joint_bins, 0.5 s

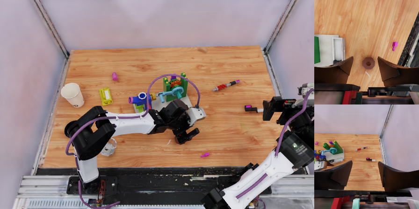R joints -56 34 53 -39 -55 -17, 205 -375 315, 98 1 -21, 1 -100 0, 85. L joints -57 105 62 -3 10 10, 225 -88 59, 22 -67 -71, -95 -32 0, 82. Camera -179 3 955, 51 4 -86, 1 -100 -4

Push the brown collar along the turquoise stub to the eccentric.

128 128 128 128 128 128 255 127 119 109 140 127 126 208
